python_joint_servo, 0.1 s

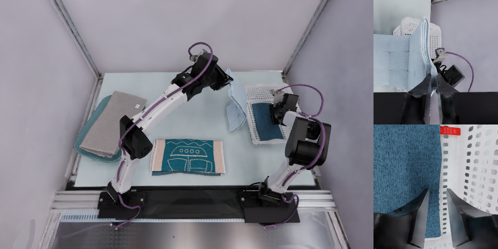R joints -18 101 55 -4 0 -26, 393 -446 44, 61 -20 -76, 4 -96 29, 28. L joints -45 126 132 -34 -3 -70, 420 -154 312, 66 -60 -44, 6 -55 84, 9. Camera -172 10 943, 51 1 -86, 0 -100 -2
right.servo_j([-0.313, 1.765, 0.964, -0.074, 0.006, -0.451])
right.gripper.move(0.028)
left.servo_j([-0.793, 2.199, 2.311, -0.585, -0.044, -1.229])
left.gripper.move(0.009)

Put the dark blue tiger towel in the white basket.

right.servo_j([-0.319, 1.729, 0.985, -0.089, -0.011, -0.455])
left.servo_j([-0.756, 2.111, 2.240, -0.723, -0.133, -1.001])
left.gripper.move(0.000)
